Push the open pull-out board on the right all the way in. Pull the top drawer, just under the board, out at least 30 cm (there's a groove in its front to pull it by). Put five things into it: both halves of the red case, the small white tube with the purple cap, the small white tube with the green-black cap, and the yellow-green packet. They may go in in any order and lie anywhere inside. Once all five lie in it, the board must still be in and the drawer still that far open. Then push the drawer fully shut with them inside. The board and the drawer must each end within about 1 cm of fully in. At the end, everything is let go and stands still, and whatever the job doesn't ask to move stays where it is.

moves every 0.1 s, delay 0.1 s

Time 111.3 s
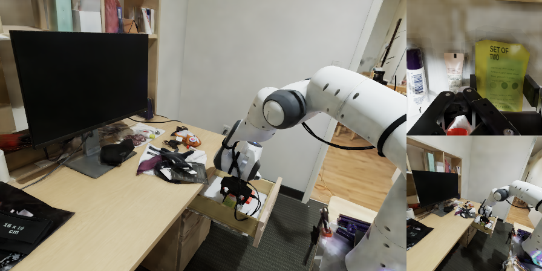C525 R553699492485599504412485544058e570545421

R497503511503501502490
R498503507502501502490
R499502504
hold
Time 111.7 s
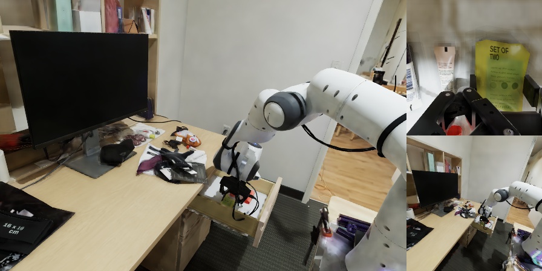C525 R552700495484598507413482545058e571546422

hold
R499499498
R500499498
R500499498
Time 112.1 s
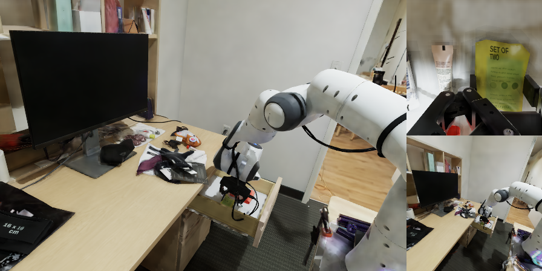C525 R552700495483598508413481545058e571547422

R501499498
R501499498
R501499498
R501499498
R501499498
R501499498
R501499498
R501499498
R501499499
R501499499
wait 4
R500498500500500500519
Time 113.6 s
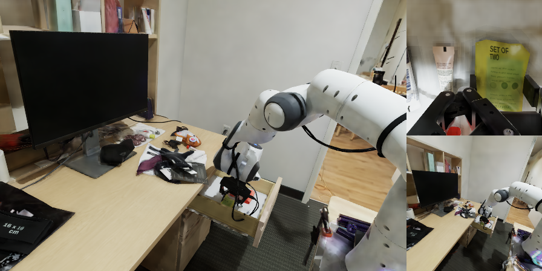C525 R552700495483598507413482545058e571547422

R500498500500500500519
R500498500500500500519
R500498500500500500512
hold
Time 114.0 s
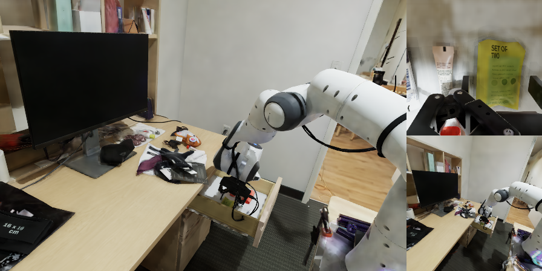C525 R552700495483598507413482545077e571546422

hold
hold
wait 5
R500486500
R500472500
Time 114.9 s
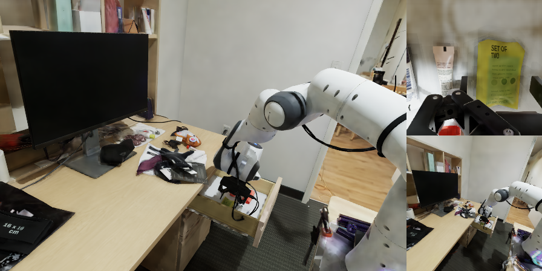C525 R552699495483598507412482545077e571544422

R502455492498500500495
R504442484495500500495
R508433474492500500490
R510429466489499500494
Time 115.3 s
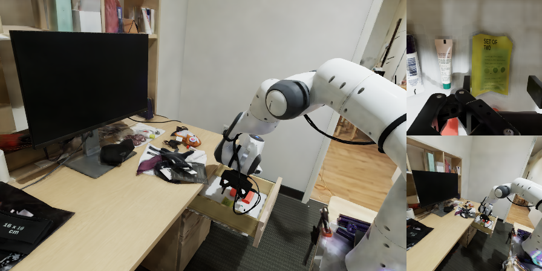C525 R552687494484598507412482545070e570533420

R520432459487499500489
R529437454486500500493
R537453454487500500490
R541467457488500500495
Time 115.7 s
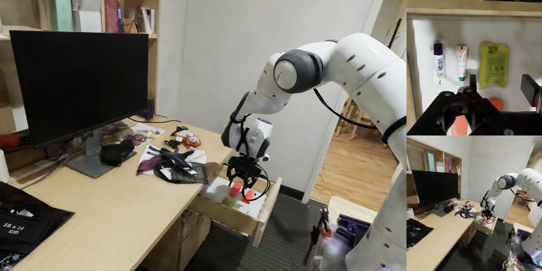C525 R559669485483599498412486546057e571516416

R541478461490499500500
R541486466491498500495
R541489470492498501495
R539490473493498502500
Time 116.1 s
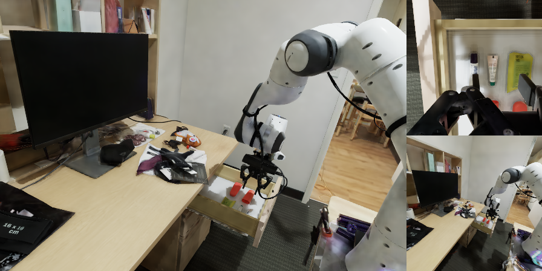C525 R572665475485598491412491547048e576506415

R539490475493498502495
R539490476493499502495
R537490478493499503500
R537491478493499503495
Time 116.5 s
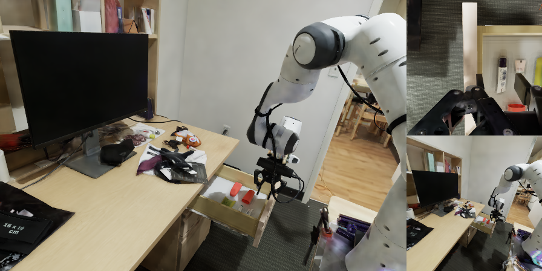C525 R585663467485598486412494547043e580502415

R538491479494499503495
R538492480494498503500
R532505483494498503500
R527518486495499502500
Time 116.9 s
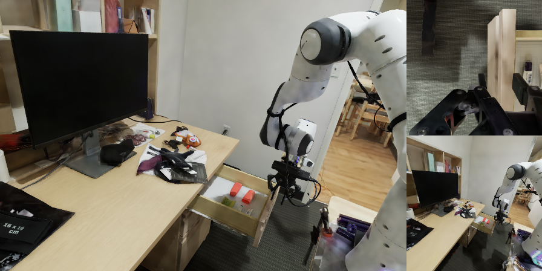C525 R597663459485597481412495547038e585500417

R518520492496499502500
R508533498497499502500
R501544503
R497543509
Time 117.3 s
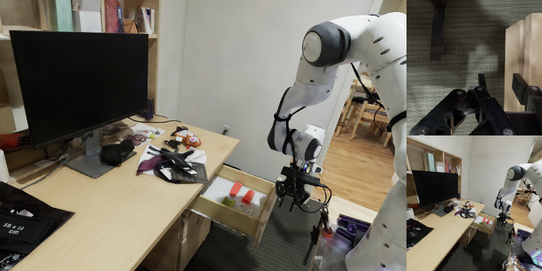C525 R602668454484596478412496547038e587504420

R495548514
R494551518
R487543522501501502500
R481534525501501504500
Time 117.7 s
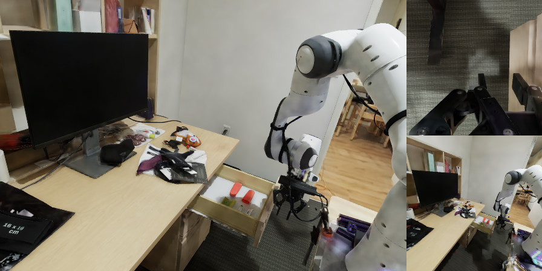C525 R601678454483596476411496546038e587511424

R477524528502502505500
R473516529502503506500
R466512531503504510500
R459510532504506513500
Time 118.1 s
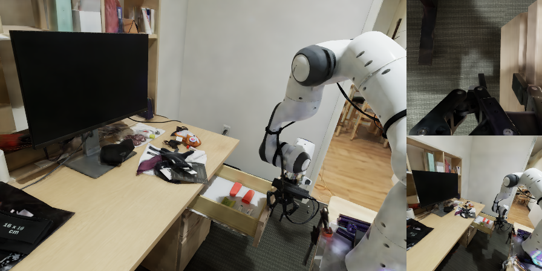C525 R595682458480596478412493546038e587516426

R450509536506507517500
R445508539507507520500
R451507536506506518500
R450507537507506519500
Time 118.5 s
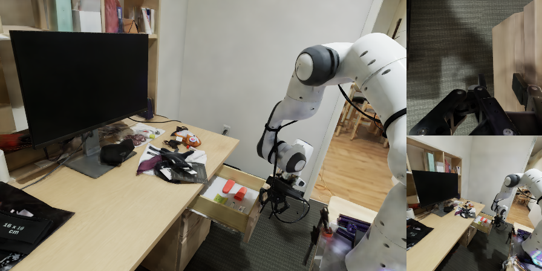C525 R583683463466593485417478551038e591517428

R449507537508506520500
R453507535508506518500
R451507536509506519500
R448507538511506521500
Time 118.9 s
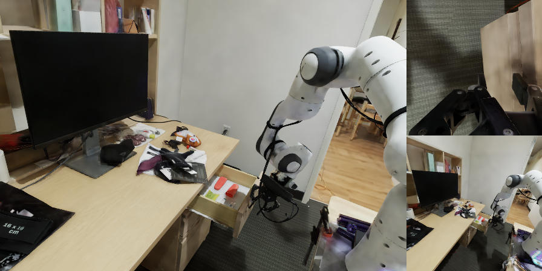C525 R572684468453588493423463552038e596520430

R454506535510505519500e526526513
R452506537512506520500
R450507538514507521500
R458506534512506518500
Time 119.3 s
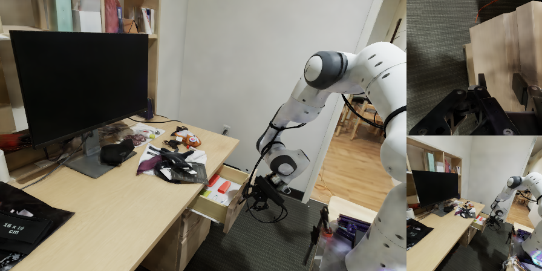C525 R561684474441580505432447551038e601524433

R455506536513506519500
R453506538514506520500
R459506535512506518500
R456505537513505517500
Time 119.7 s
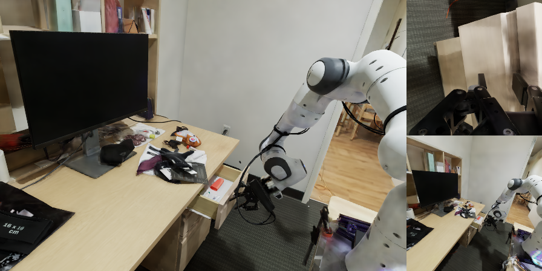C525 R550685479430570516443433546038e604530435

R454505539514505517500
R457504538513505515500
R455504539513505514500
R453504540514505512500
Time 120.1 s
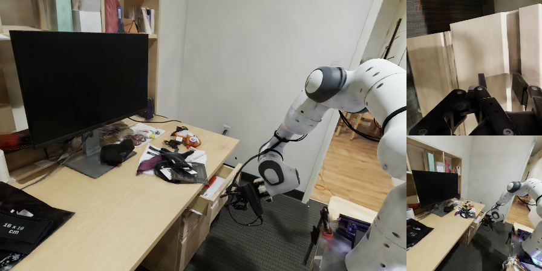C525 R540686484424560525451422540038e605537436

R458503538513504511500
R456503539513504510500
R457503539513503509500
R463503536511503508500
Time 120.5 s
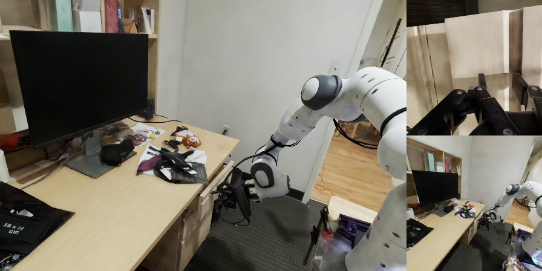C525 R529686490421552532457415531038e603544435

R467503533510503507500e484531495
R471503531509503507500e484529494
R479502526507503506500
R482502524507502505500
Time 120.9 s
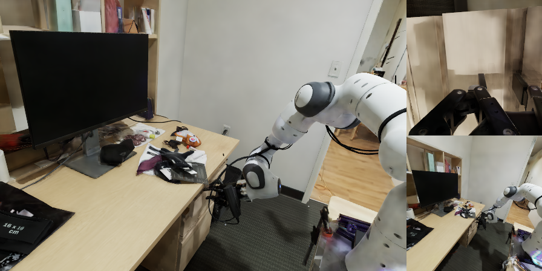C525 R521687495420547537460412526038e599549434

R485502523506502505500
R486502523506502505500
R489502521505502505500
R489501521505502505500
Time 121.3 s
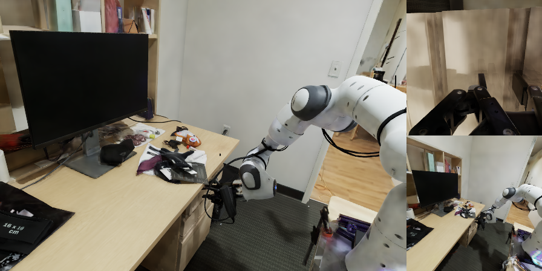C525 R517687496420546538460411523038e597551434

R489501521505501505500
R488500521505501505500
R488500521505502505500e489518494
R489500520505502505500e489517494
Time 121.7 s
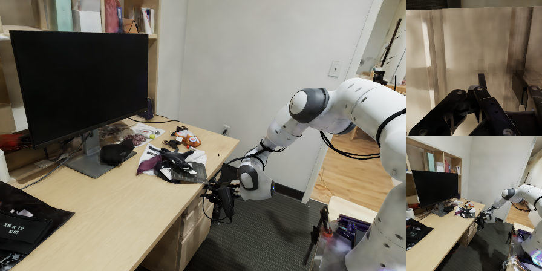C525 R515687498419544539461410521038e595553433

R491500518505501505500
R493499517504501504500
R495499516503501504500
R496499515503501504500
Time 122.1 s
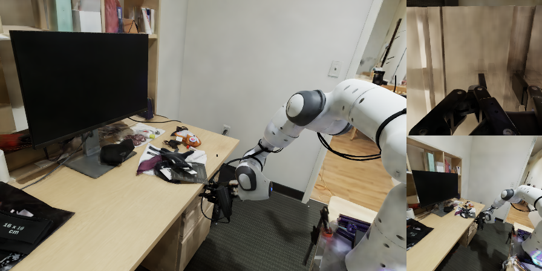C525 R514687499419543540462410519038e594554432

R497499515502501504500
R497499514502501504500
R497499513502501504500
R496498511501501503500
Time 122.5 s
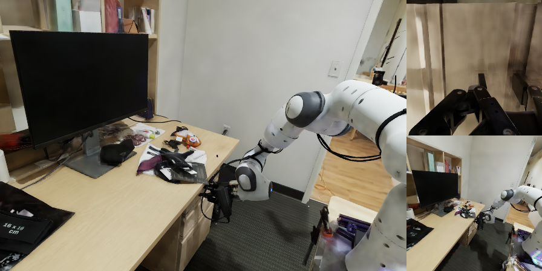C525 R514688500419541541463409518038e593556432

R496497509
R497496506
R497495504
R497494502
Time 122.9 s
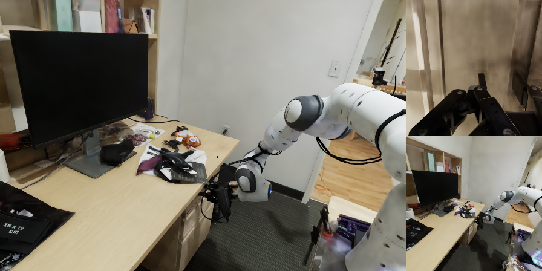C525 R514689502418540542464408518038e593558432

R497494502
R497494502
R507494497
R517494492
R529493485498500500510
R541493478496500498510
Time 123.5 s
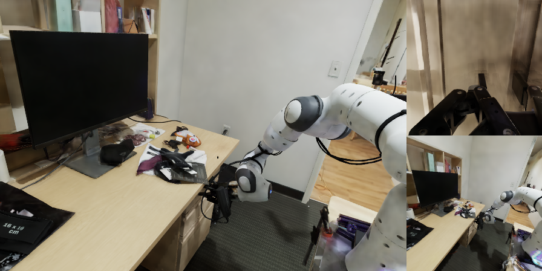C525 R515689502418539542465408518041e594557432

R550493470493500496530
R552493465492499494523
R548492462492498494521
R541492462492497494511
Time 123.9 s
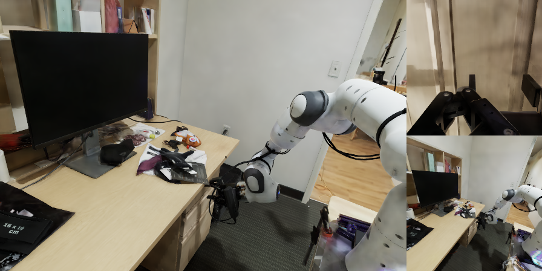C525 R526688500420542542464409523069e598552434

R535493463493496495519e511464504
R530494465493497495516e508468503
R526495467493497496517
R523496469494497496510
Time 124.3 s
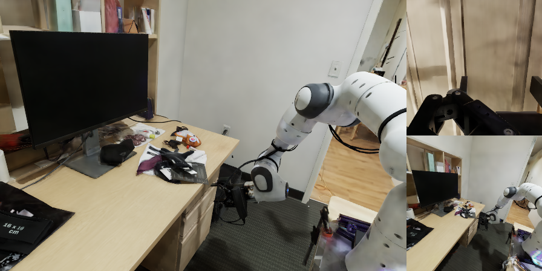C525 R532687496421546540462411526086e600547435

R521496470494497496500
R521496472495497497500
R521497472495497497500
R522497473495498497500
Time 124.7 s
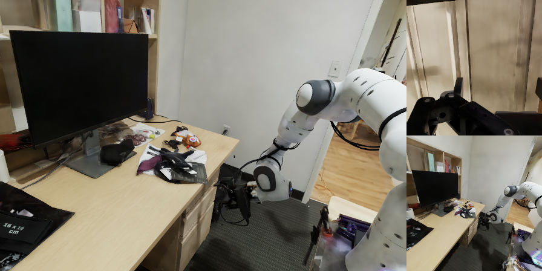C525 R535687494421548538460412528088e601544435

R520497475495498497500
R517497476496498497500
R515497478496498498500
R514497478497498498500
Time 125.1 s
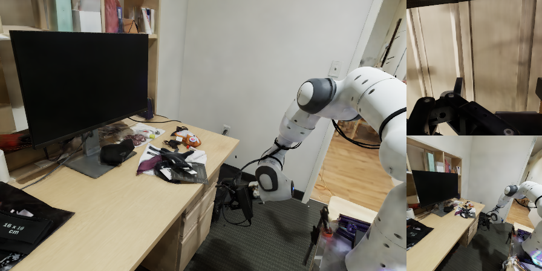C525 R536686493421549538460413529088e601543435

R514497479497498498500
R514498479497498498500
R513498480497498498500
R509500482497499498500
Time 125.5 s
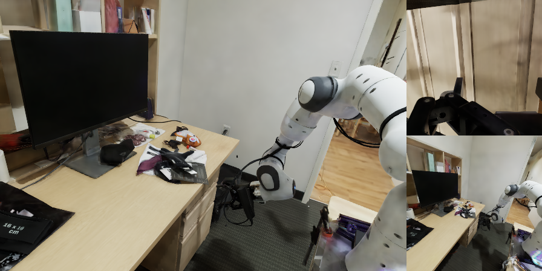C525 R538685492421550537459414529088e602541435

R505502484
R501504487
R498504493
R497503498
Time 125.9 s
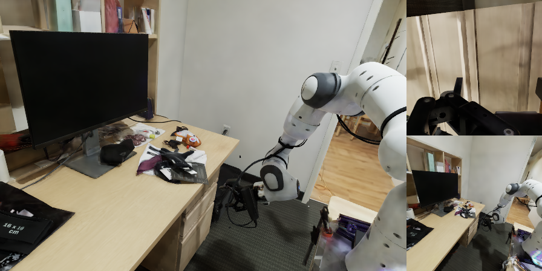C525 R540685487422551535458415531088e603539436

R497502501
R498502502
R499502503
R500503503
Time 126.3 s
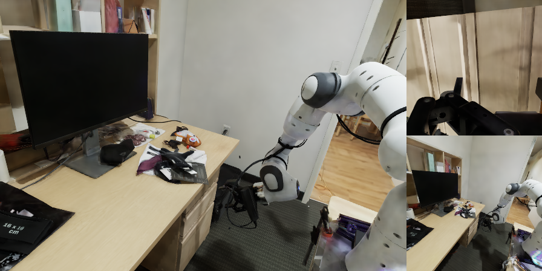C525 R539685487421551535458415530088e603539435

R500503503
R500503503
R500502503
R500502503
R500502502
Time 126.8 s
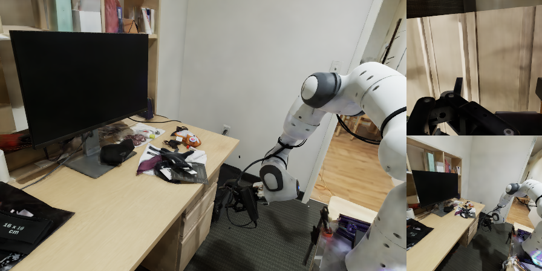C525 R540685488422552535457415530088e603539435

R500502501
R499503500
R499503500
R499503500
R500502500
hold
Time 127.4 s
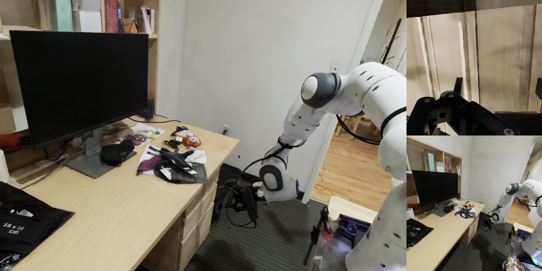C525 R540685488422552535457415530088e603539435

hold
hold
hold
hold
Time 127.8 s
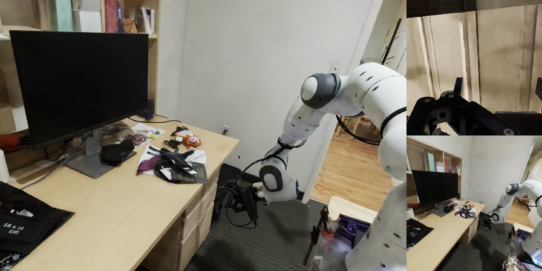C525 R540686488422552535457415530088e603540436

hold
hold
hold
hold
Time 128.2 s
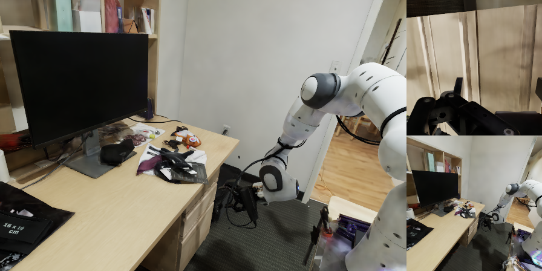C525 R540686488422552535457415530088e603540436

hold
hold
hold
hold
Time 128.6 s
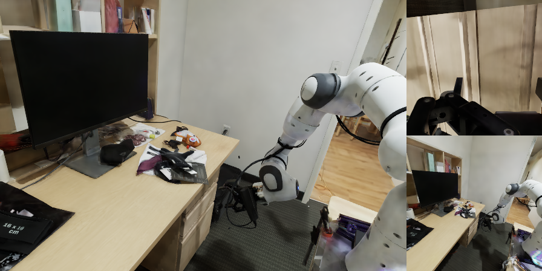C525 R540686488422552535457415531088e603540436

done
